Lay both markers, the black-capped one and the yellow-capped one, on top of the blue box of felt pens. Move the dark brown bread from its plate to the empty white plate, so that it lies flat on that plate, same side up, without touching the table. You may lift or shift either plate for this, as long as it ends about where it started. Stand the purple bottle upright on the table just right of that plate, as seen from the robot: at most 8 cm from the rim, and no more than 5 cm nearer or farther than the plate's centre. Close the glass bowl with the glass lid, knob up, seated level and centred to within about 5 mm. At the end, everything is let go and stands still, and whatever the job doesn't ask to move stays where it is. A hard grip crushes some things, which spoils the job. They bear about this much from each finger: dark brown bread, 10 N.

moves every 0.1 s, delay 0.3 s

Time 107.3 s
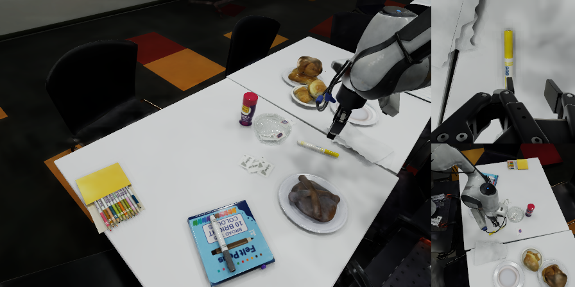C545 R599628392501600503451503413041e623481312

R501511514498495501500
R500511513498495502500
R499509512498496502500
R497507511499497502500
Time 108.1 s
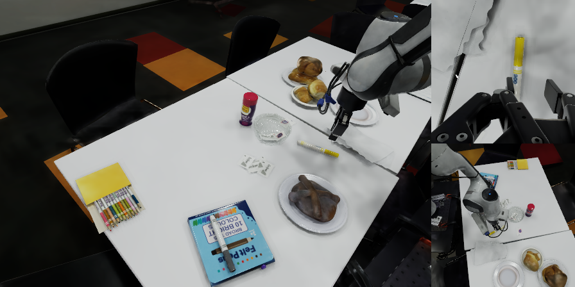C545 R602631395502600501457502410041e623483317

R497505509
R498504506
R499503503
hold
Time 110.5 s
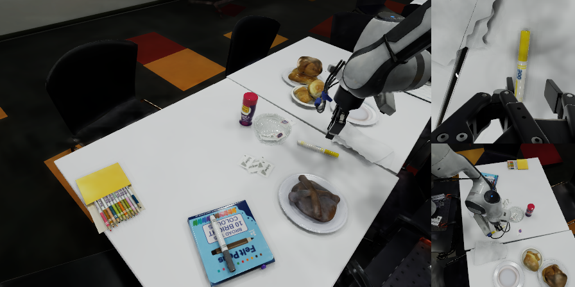C545 R601633397500600500458501409041e623485319

hold
R497513502
R494526503
R493536504
R490544506
R488544510
R488542512
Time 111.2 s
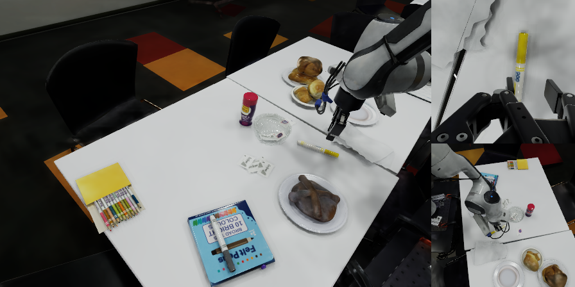C545 R601635396501600499458499409041e622486320

R489536513
R490532513
R491526513
R491521513
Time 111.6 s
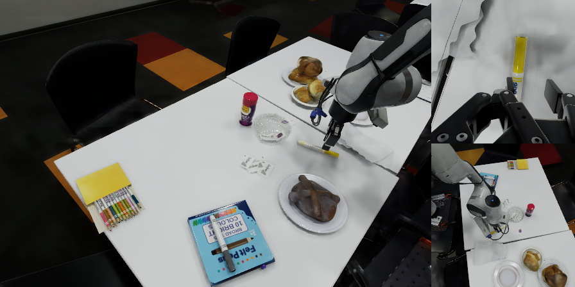C545 R601645395501600498459499409041e620490325

R491516512
R491512512
R492510511
R492510510
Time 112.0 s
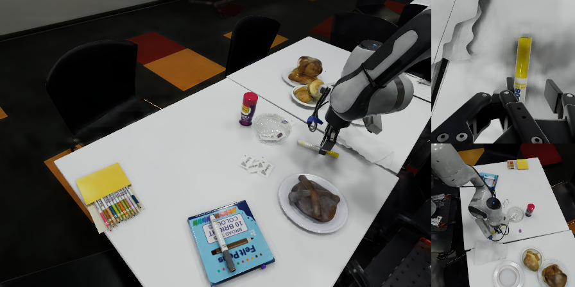C545 R601649396502600498459499409041e618493328

R494509508
R496508505
R498505503
R500501502
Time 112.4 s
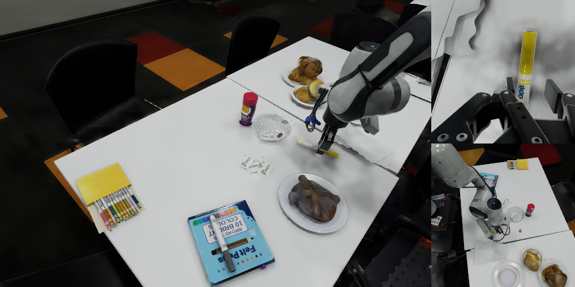C545 R599650397501600500459500409041e618495330

R501499501500500500460
R501497500500500500460
R501497499500500500463
R500498497499500500473
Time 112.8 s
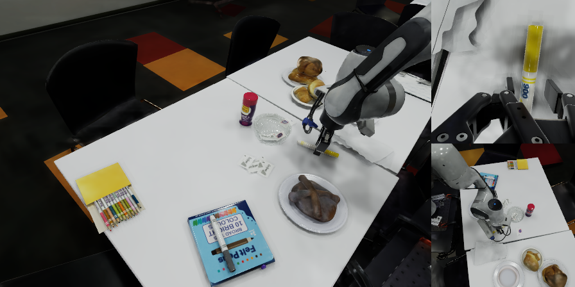C545 R598652399500600501458501409037e617497331

R500498496499499500484
R501498496499499500486
R501498496499499499486
R502498496499500499486
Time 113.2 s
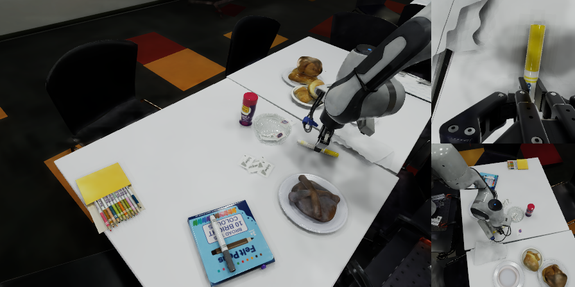C545 R598652399500600501458501409014e618497331

R502498496
R502498496
R502498496
R502499497
R500479496
R498460496
R493443492
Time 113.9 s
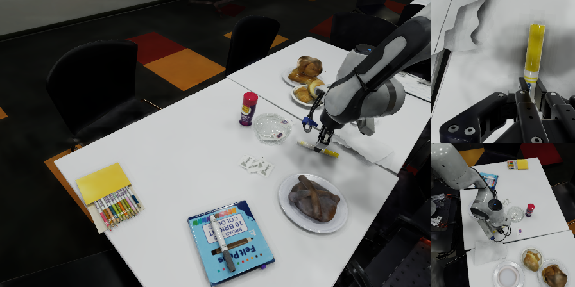C545 R598652399500600500458500409014e618496330

R488433487
R491448487
R495468489
R500487493
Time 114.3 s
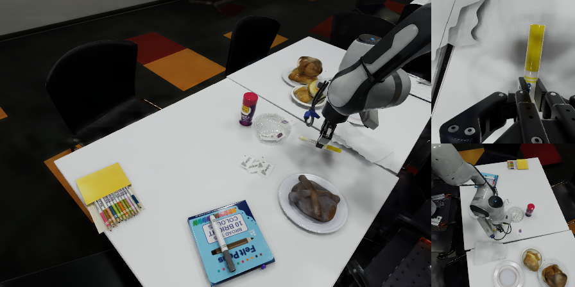C545 R597643398500600499458499409014e619492326

R504498498
R504502501
R502502504
R500501505
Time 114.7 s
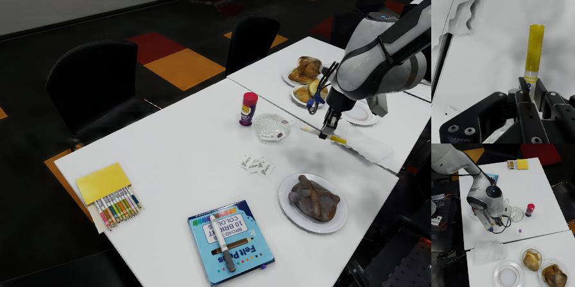C545 R594632394500600499458499409014e621484318

R498501504
R498501504
R498501504
R499501504
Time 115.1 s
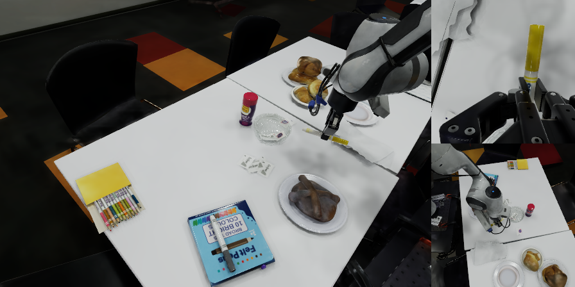C545 R595633394501600499458500409014e621484317

R499501504
R499501504
R499501504
R499502503
R499502502
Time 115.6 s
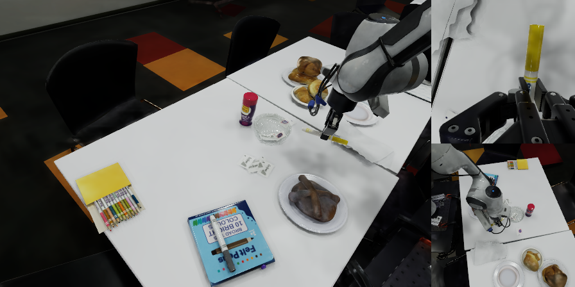C545 R595632394501600500458500409014e621484317

R500502501
hold
hold
hold
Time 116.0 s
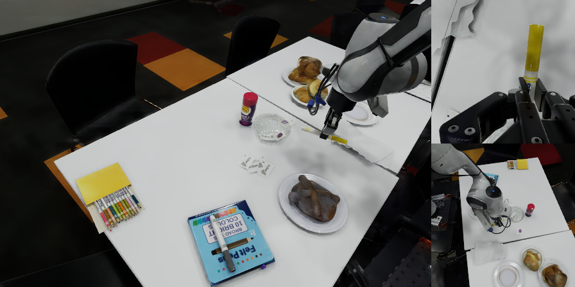C545 R595633395501600500458501409014e621484318

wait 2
R497479497500504501490
R495459494500508501490
R487453483500511500490
R480451470499512500490
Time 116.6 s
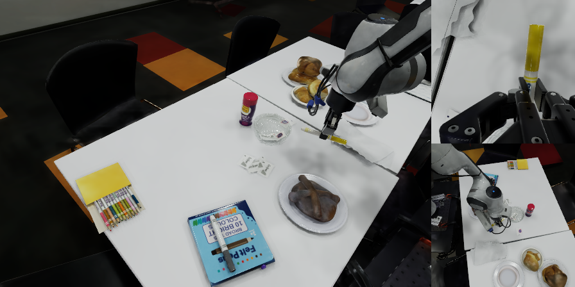C545 R595633395501600500458501409014e621484317

R478460463498511500490
R477474454498510500490
R477486450497510499490
R479493450497510499490
